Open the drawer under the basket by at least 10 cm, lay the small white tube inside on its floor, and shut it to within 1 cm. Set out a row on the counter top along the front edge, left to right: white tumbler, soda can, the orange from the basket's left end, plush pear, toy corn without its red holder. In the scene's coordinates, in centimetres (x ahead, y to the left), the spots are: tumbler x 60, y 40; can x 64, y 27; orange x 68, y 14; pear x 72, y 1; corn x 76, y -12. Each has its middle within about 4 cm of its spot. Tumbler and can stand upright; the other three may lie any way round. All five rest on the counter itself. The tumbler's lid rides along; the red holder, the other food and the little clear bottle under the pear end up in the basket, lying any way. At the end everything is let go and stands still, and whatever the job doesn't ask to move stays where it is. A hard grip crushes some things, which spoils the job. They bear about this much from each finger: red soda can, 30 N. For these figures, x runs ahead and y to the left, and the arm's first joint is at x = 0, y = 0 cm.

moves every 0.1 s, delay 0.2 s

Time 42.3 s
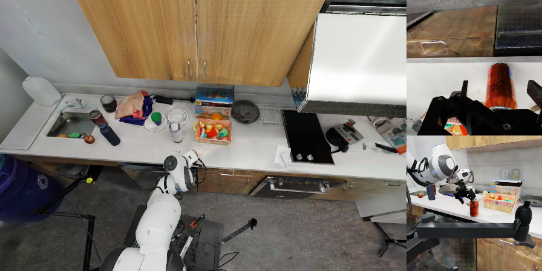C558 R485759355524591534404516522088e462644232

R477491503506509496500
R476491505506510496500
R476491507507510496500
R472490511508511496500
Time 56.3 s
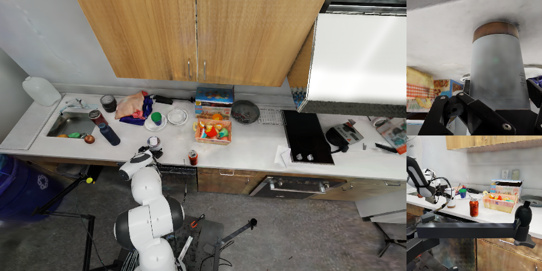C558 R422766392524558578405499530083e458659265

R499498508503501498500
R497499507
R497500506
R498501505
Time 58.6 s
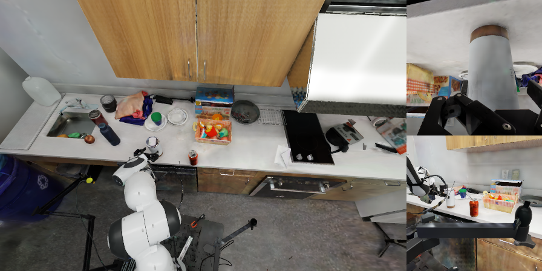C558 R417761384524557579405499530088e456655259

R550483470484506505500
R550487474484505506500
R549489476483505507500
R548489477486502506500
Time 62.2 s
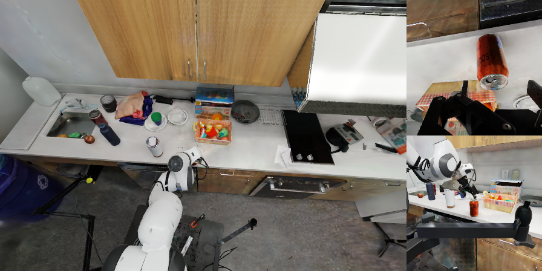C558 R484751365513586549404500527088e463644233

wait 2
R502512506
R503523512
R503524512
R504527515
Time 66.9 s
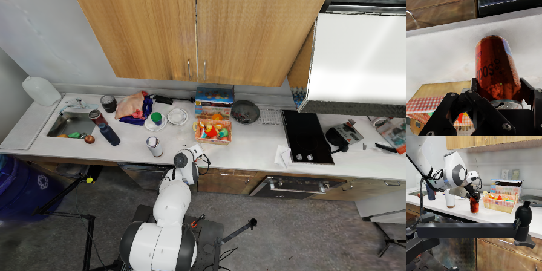C558 R486761376511585551403498525065e469649248

R500497494
R499497496
R499499497
R499501498
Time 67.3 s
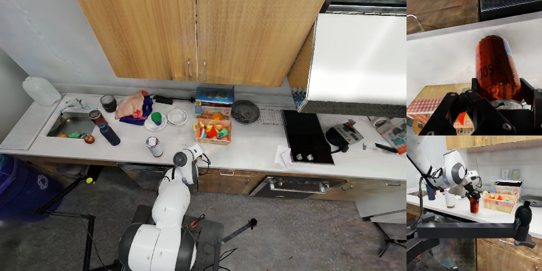C558 R486761375513586549403500526065e469649246

R499502499
hold
hold
hold
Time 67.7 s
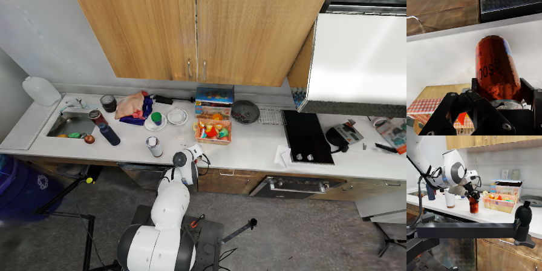C558 R486760374513587548403500526065e468648246

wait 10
R487500509501499500500
R474499515501497500500
R463499522501495500500
R469500521500496500500
R469503523500496499500
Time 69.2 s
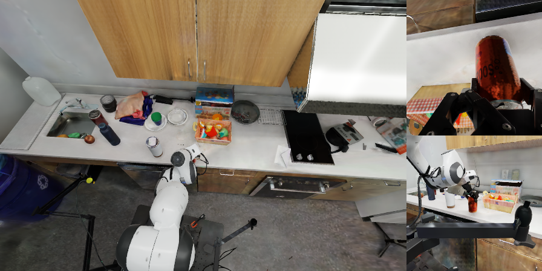C558 R482760375511586549403499524065e467649246

R469504524499496499500
R465505526498495499500
R474505522498497499500
R473504523498497498500
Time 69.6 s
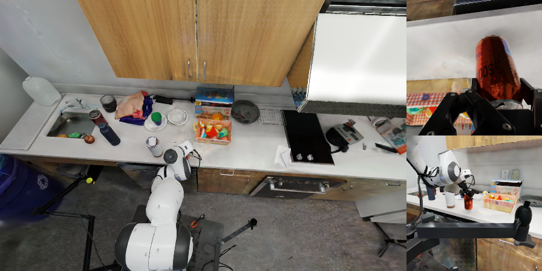C558 R470759381508586551402498519065e466650249

R475504522498497498500
R476504521499497498500
R481505518499497498500
R488511514
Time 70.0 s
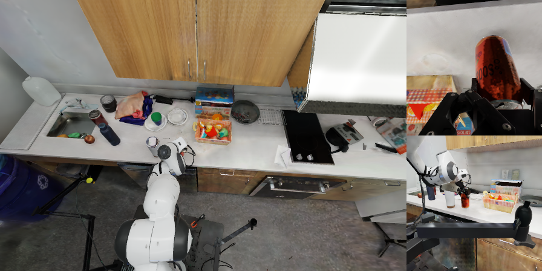C558 R461759386506586551401498515065e465651253

R494516511
R498518509
R500518509
R501515508
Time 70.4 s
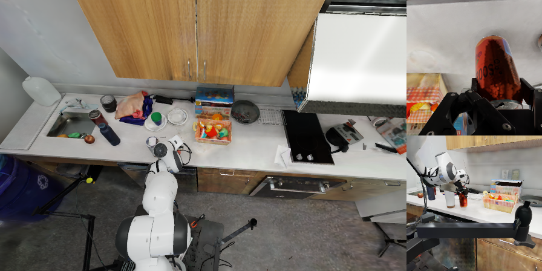C558 R455760388505586551401498513065e464653256

R502513508
R502513507
R503513507
R503512507
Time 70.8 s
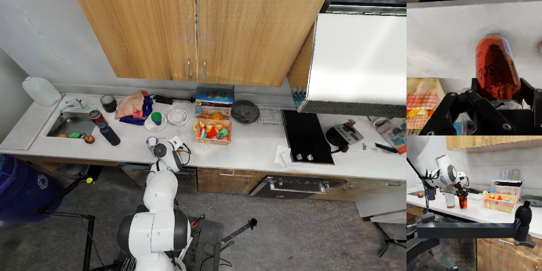C558 R455764389505586550401499513065e464654258

R503510507
R502507508
R502505508501499500519
R502504507501499500519
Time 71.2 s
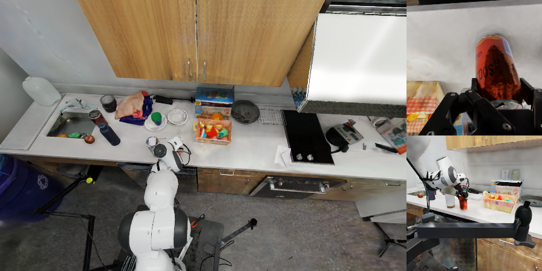C558 R455766389506587549401499513065e464655259

R502503507501499500517
R502504507501499500507
R502504506
R502503504
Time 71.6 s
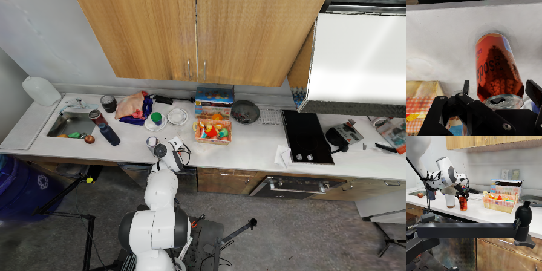C558 R455766389506587549401499513085e464655260

R502502503
hold
hold
R498499499
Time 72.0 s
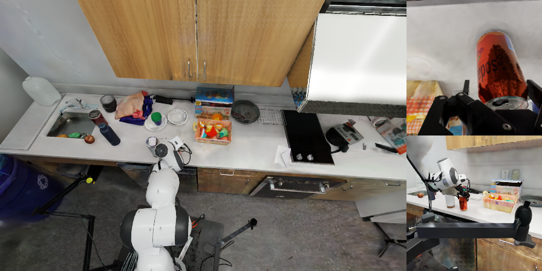C558 R456768391506586550401499513084e464656261

R498499498
R499499498
R500499498
R501499498
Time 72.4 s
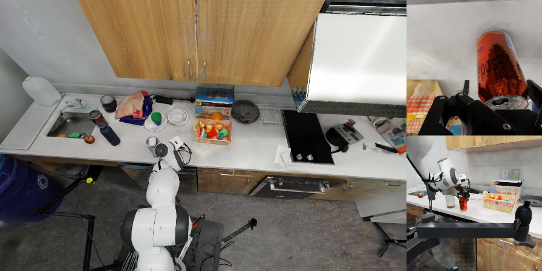C558 R455767391506586550401499512084e464656261

R501499498
R500499498
R500499498
R500499498
R500499498
R500499498
R500500498
R500500498
R500500498
R500500498
R500500498
R500500498
R500500498
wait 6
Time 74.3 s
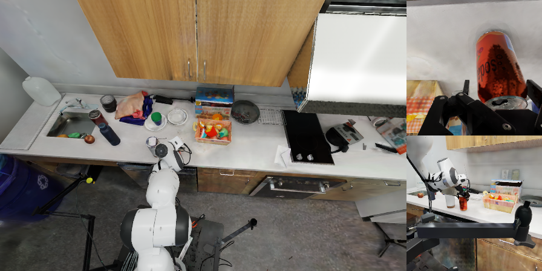C558 R455767391505586550401499512084e464656260

R499484491
R498468482
R503456480500502500484
R510449478500503501484
R523460492501507503487
R533473505502511505500
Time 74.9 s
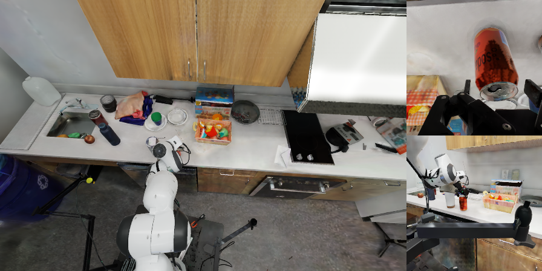C558 R455760388506586551401498514077e464653256

R533488513502511506500
R534498522502512507500
R534500531503514508500
R533499537504514509500
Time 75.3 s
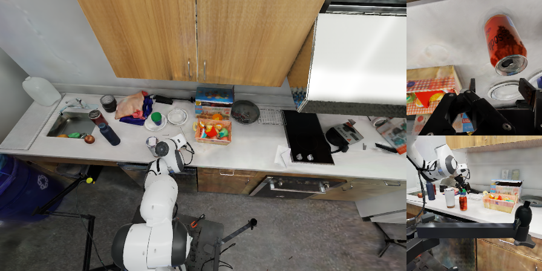C558 R463750388508584553403494524068e464650249

R535500543505515509500
R536501546505515509500
R536502546506514509500
R536502547506514509500
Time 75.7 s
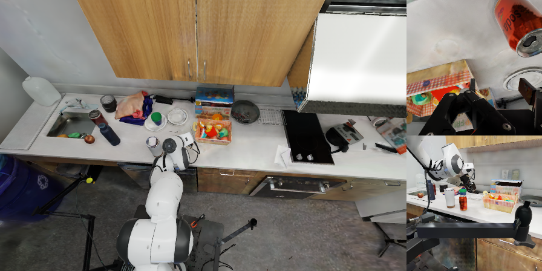C558 R474748393510583555408487537068e466651252

R536502548506515510500
R536501547506514509500
R536502548506515509500
R537504549506515510500
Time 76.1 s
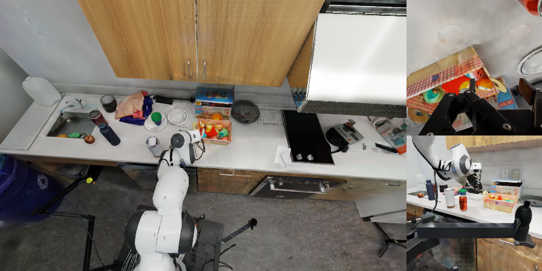C558 R484747402513581557416478550068e469655259

R534505547506515509500
R531511549505514509500
R529517551505513508500
R523519546504511507500
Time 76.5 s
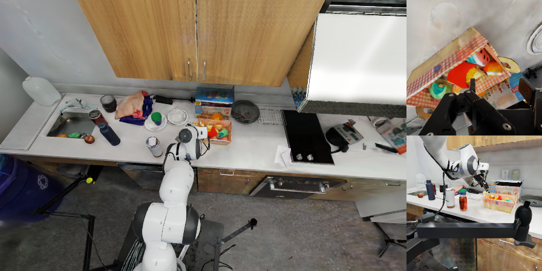C558 R495745412515579560427469560068e472660265

R517525548502507504500
R512528547501504503500
R509529545
R506524536
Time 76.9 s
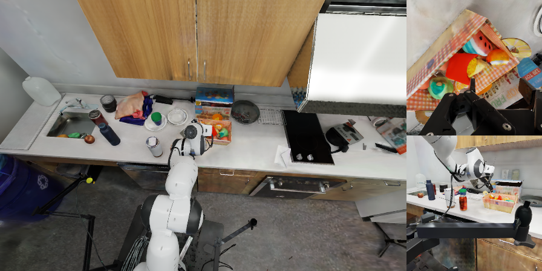C558 R502749421517577561435462566068e474668273

R504523531
R503521527
R502520525
R501519523
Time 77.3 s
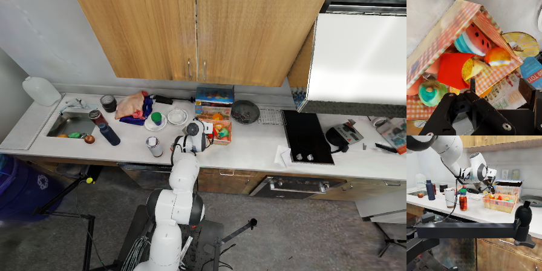C558 R504754429517577562436461566068e475676279

R501518521
R501518519
R501517517
R501517516
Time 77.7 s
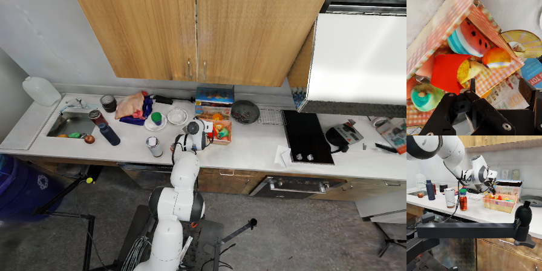C558 R504757433517577562436461566068e476680283

R501517516
R501515513
R500513511
R500511509
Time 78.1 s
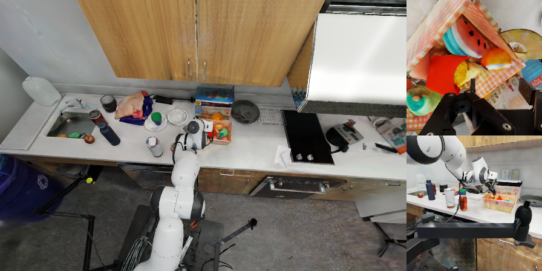C558 R504758435517577562436461566068e476684285

R500510508
R500510507
R500510506
R500509506
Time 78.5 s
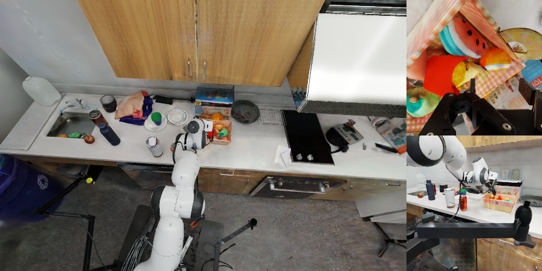C558 R504759436517577562436461566068e476685285

R501507505
R501503503
R502500501
R501498500
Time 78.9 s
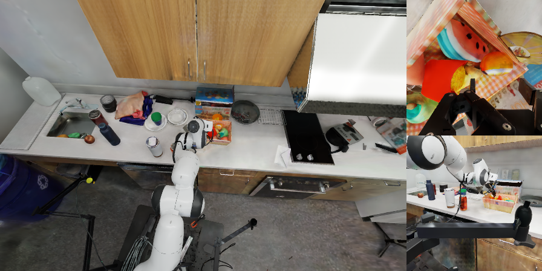C558 R504762438517577561437461567068e476688287

R501498499
R500499498
R500500498
R499500498
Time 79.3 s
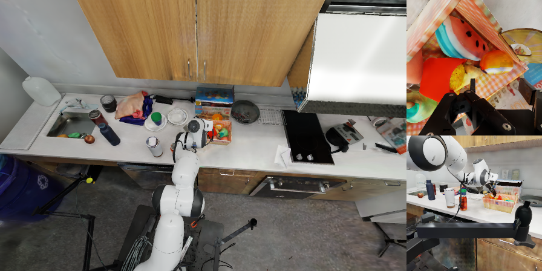C558 R504762439517577561436461566068e476689287

R499500498
R499500498
R500500498
R500500498
R499500498
R499500498
R500500498
R500500498
R499500498
R499500498
R500500498
R500499498
R500499498
R500498499
hold
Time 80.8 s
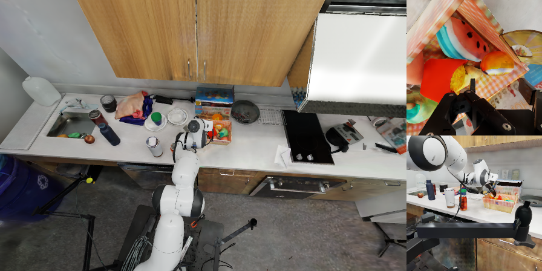C558 R504762438517577561436461567068e476689287

hold
hold
hold
hold
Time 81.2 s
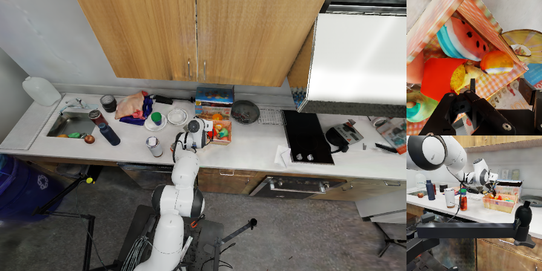C558 R504761438517577561436461567068e476688287

hold
R499504504
R498509508500499500500
R498514511
R497518513
R498516514
R498514516
R498512516
R498511517
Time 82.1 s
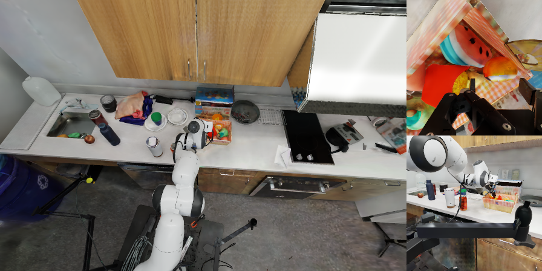C558 R504765438516578560436462567068e476690288

R498511516
R498511516
R498512515
R498511514
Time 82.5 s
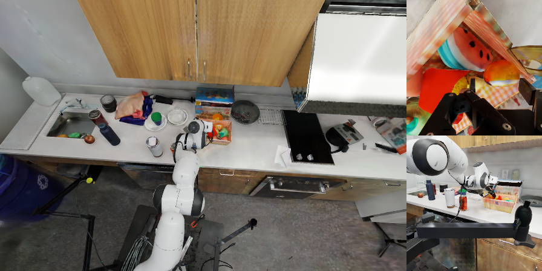C558 R503768439516578560436462567068e476692289

R498509513
R498506512
R499504511
R499504511
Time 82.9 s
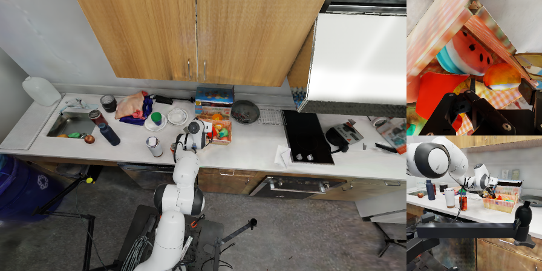C558 R503770440516578560436462567068e476695290

R499504510
R499502510
R499500509501499499460
R498498507501499499460
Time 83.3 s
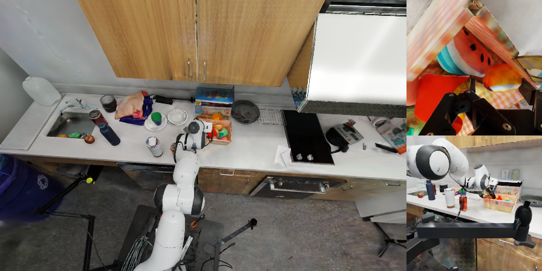C558 R503771441516578560436462567068e476696290

R498497505501500499460
R499498502501500500460
R501501499500500500460
R503500498500501500460
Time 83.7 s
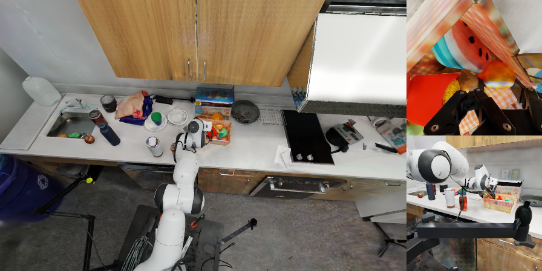C558 R502771443516577561435461566046e476699291

R503499498500500500460
R503499498500500500460
R503499498
R503499498
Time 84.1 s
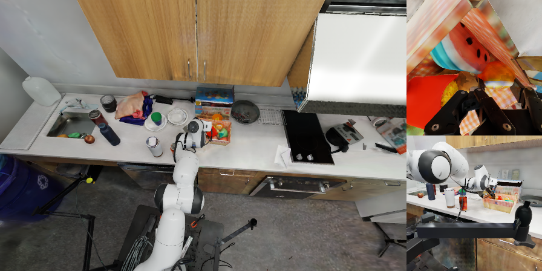C558 R502771443516577561435461566045e476699292

R503499498
R502499498
R502499498
R501499499
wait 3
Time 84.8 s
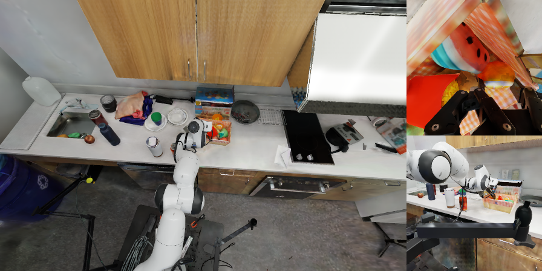C558 R503771443516577561435462566045e476699291

hold
hold
hold
hold
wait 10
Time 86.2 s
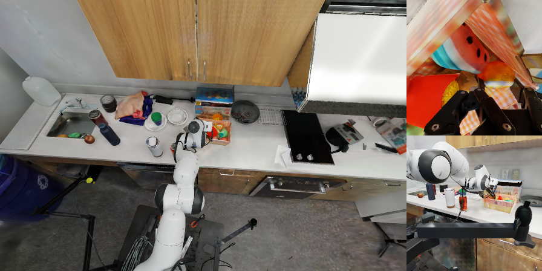C558 R503771443516578561435462566045e476699291

hold
hold
hold
R502489495
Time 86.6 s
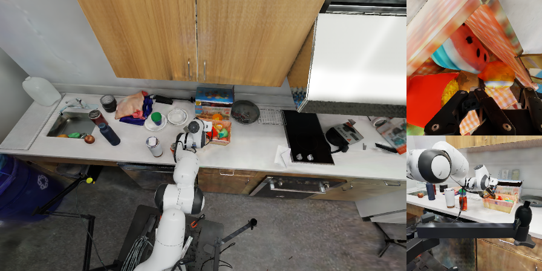C558 R503771443516578561435462566045e476699291

R504479490
R506464482
R506452476
R502448464498498498490
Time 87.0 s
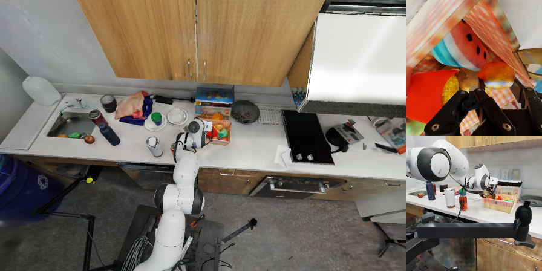C558 R503768442516577562435461565045e476696290

R497449454497495497490
R489465446495491495490
R485480442495488493490
R483492441494486492490
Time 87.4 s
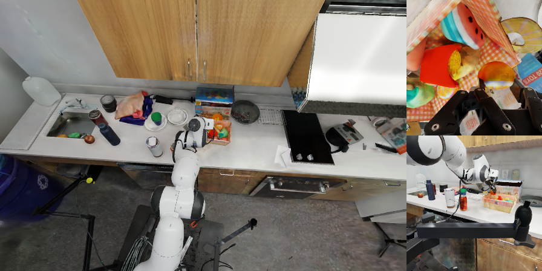C558 R504753435516577562432463563045e476682283

R483498441494485491490
R485499442494485490490
R486497444495485490490
R488501446495484490490
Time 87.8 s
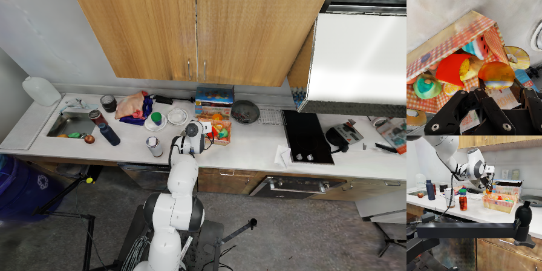C558 R498750421512579560422471555045e475668273

R489505448496484490490
R492507454496485490490
R495517461497487491490
R497524467497488492490
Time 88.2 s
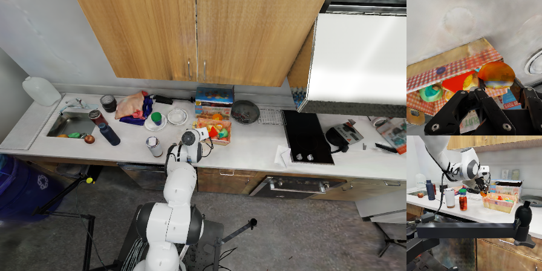C558 R492752406509582557411481542045e474659263

R499531472498489492490
R502524482499492494490
R503526487500493495490
R505526492500494495490
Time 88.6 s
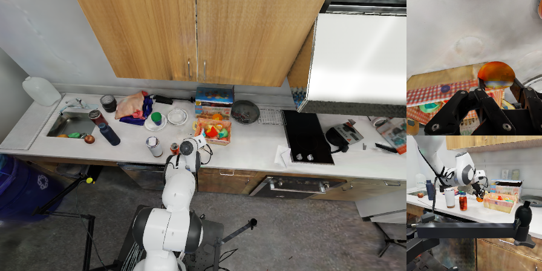C558 R489761394508584554405489530045e474656259

R507527495500495495490
R508519501501497496490
R507518507501498497490
R506517511
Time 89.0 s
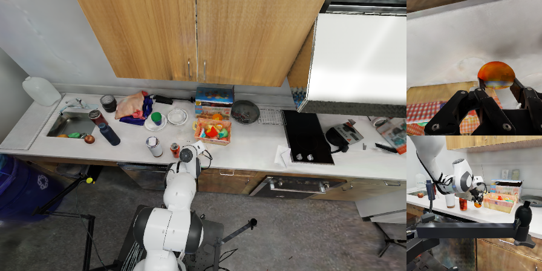C558 R488770387507584553403493524045e474656259

R506516513
R506516514
R506513514
R506511515503502500490
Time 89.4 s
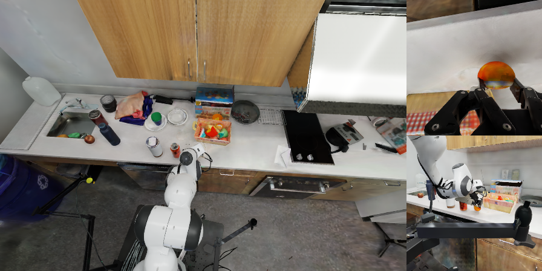C558 R487775386507585553403495522045e474658261

R507510515503502500490
R507510515502502500490
R506510514502503500490
R506508515502503500490
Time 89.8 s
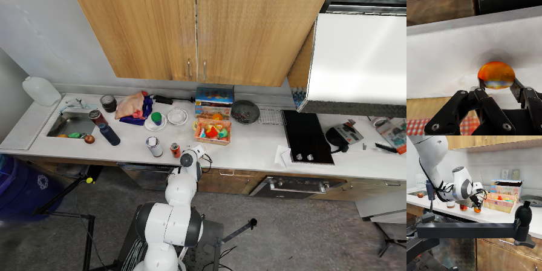C558 R487779386507585553402495521045e474659264

R506505515502503500490
R506504515
R506504514502502500528
R506504514502502500528
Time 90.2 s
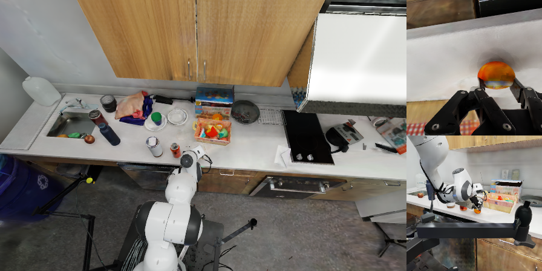C558 R487780386507584553402495521045e474660265

R506504514502502500528
R506503514501502500521
R504500514501501500511
R502498511
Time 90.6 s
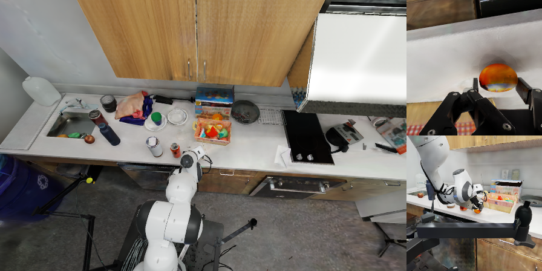C558 R488781386508584554403495522066e474661266

R501498506
R500498501
R500499498
R500499497
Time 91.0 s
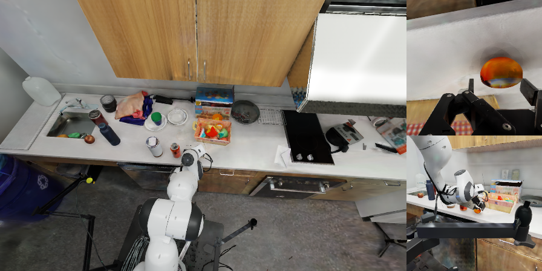C558 R489781390508583555403494523072e474663268

R500499496
R500499496
R500499496
R500499496
R500499496
R500499497
R500499497
R501498497
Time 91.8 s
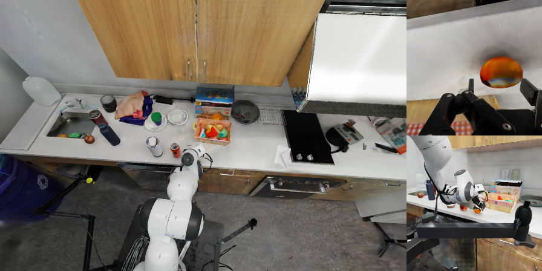C558 R489781390508584554403494523072e474663268

R500498498
R500498498
R500499498
R499500498
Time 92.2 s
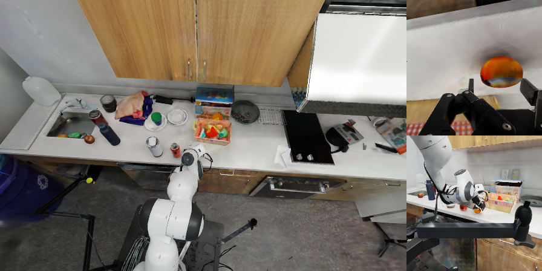C558 R489781390508584554403494523072e474663267

R500501498
hold
hold
hold
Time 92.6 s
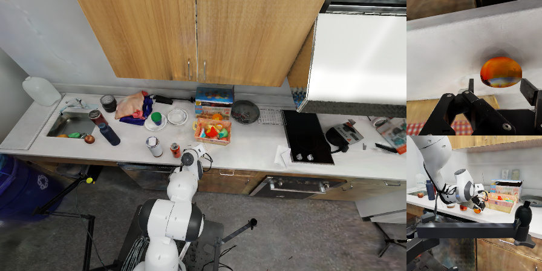C558 R489781389508584554403494523072e474662267

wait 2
R499481495
R499462488
R508444489500505500508
R517433490498510501508
